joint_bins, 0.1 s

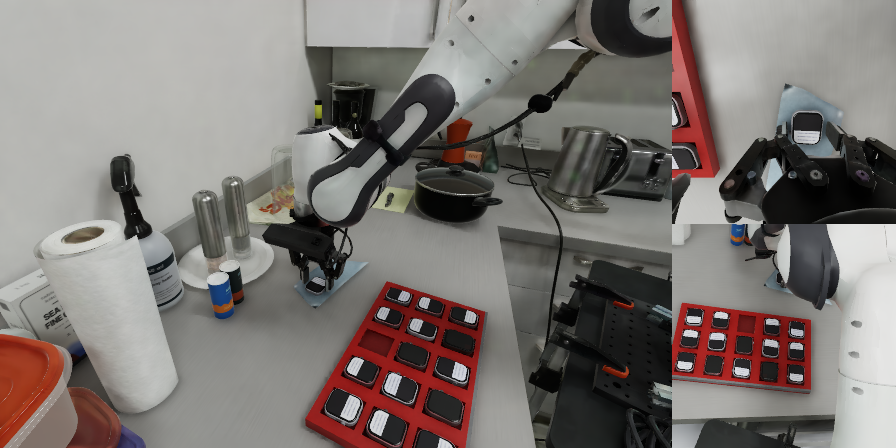R joints 24 52 -6 -91 6 142 93, 650 226 17, 1 0 -100, 97 23 1, 55. Camera 248 645 483, 56 -67 -48, -76 -65 2

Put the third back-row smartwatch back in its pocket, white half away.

128 128 128 128 128 128 128 149
